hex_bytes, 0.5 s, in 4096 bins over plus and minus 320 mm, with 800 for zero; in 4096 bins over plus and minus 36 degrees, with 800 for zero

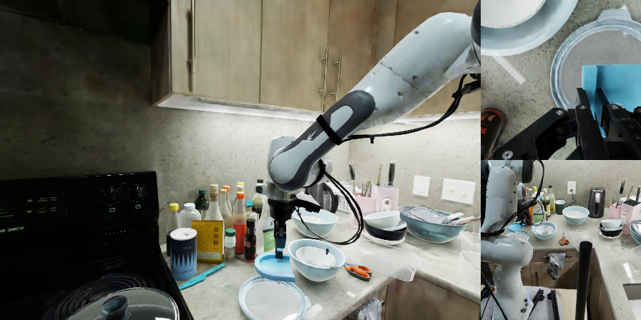R 124 339 598, 1 100 -2, -11 -2 -99, 13. Camera 459, 0 10 99, 100 -2 0

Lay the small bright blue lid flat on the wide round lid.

7DF8288738067FF7F7FF3
